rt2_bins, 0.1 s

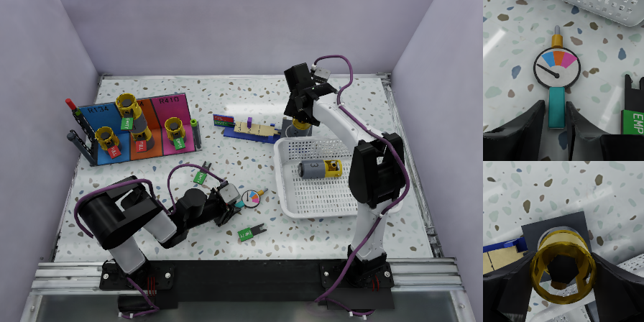R 466 -187 130, 58 -26 -77, -42 -91 -1, 56. L 207 32 23, 48 -80 -37, -86 -51 0, 26. Camera -165 19 967, 49 -1 -87, -1 -100 0

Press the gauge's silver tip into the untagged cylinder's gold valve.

0 128 128 128 128 128 127 129 129 128 128 128 128 128 179
